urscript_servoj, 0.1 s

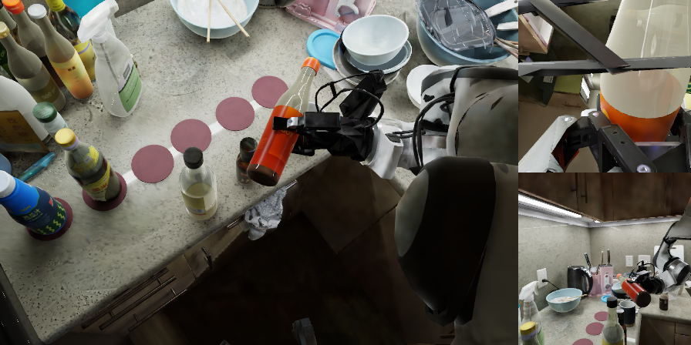R joints -3 24 -18 -128 82 68 113, 481 118 240, 6 99 14, 9 13 -99, 56. Camera 156 201 853, 37 -8 -92, -4 -100 7
servoj([-0.0441, 0.4252, -0.3198, -2.2361, 1.4392, 1.1855, 1.9640])
rq_move(94)

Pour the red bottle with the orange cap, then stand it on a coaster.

servoj([-0.0052, 0.4895, -0.2521, -2.0581, 1.4706, 1.2024, 1.7592])
rq_move(210)
